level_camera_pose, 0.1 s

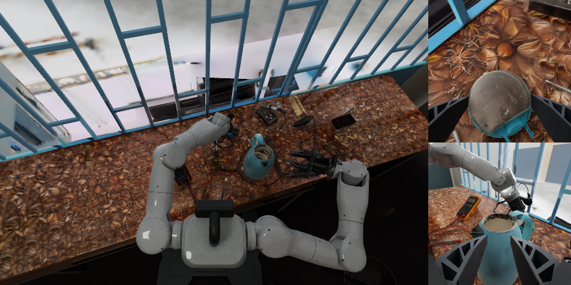R 368 991 440, -88 26 39, 41 0 91, 31. L 113 1194 716, 28 86 44, 85 0 -53, 89. Camera 1232, 2 89 46, 100 -2 0
R592748360412526539541500591031 L528799429528586544585500447089

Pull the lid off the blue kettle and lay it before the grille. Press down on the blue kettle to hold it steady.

R592748360412526539541500591030 L528798429528586544585500447090
